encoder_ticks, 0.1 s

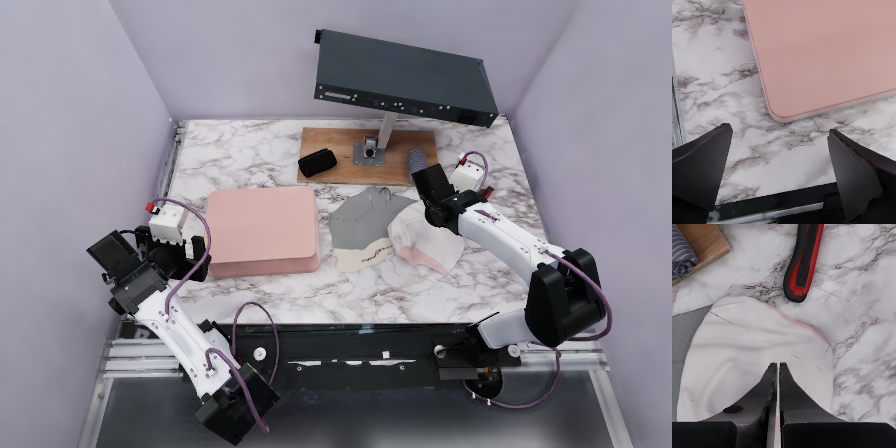R joints 25 82 56 -35 44 46, 324 -259 130, 61 -48 -64, -57 -82 7, 3. L joints 44 41 44 -54 44 40, 191 359 185, 81 -16 -56, -20 -98 -1, 80. Camera -167 40 936, 49 -1 -87, -2 -100 0
2331,2978,2686,1654,2546,2568,3,2552,2509,2548,1436,2549,2509,80

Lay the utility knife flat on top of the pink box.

2289,3016,2697,1704,2601,2591,2,2552,2509,2548,1436,2549,2509,79
